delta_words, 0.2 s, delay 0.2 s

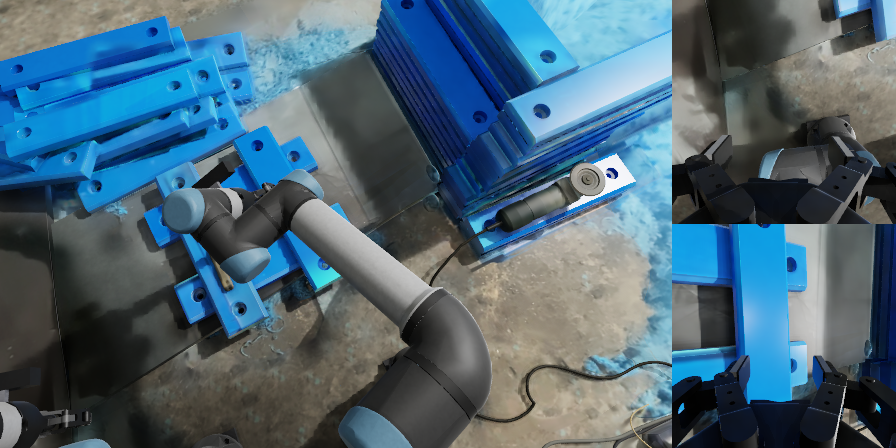R -163 960 386, 33 86 39, 78 -49 39, 56. L -475 849 -67, 1 100 -3, 98 -1 20, 85. Camera 1209, 0 94 33, 100 0 0

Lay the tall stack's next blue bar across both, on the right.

done
